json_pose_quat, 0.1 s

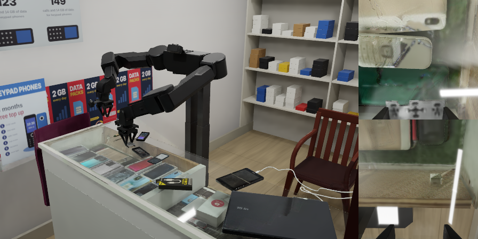R 440 -350 101, 0 0 -100, 1 -100 0, 35. L 488 -94 15, 0 -1 -100, -100 6 0, 37. Base. Camera 1605 1243 772, -71 -62 -34, -66 75 0
{"right": {"position": [0.440, -0.350, 0.101], "rotation": [0.002, 1.000, 0.004, -0.001], "gripper": 0.035}, "left": {"position": [0.488, -0.094, 0.015], "rotation": [0.002, 0.687, -0.726, 0.004], "gripper": 0.037}, "base": [0.000, 0.000, 0.000]}

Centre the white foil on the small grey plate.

{"right": {"gripper": 0.036}, "left": {"position": [0.496, -0.082, 0.015], "rotation": [-0.007, 0.693, -0.721, 0.001], "gripper": 0.000}, "base": [0.000, 0.000, -0.001]}
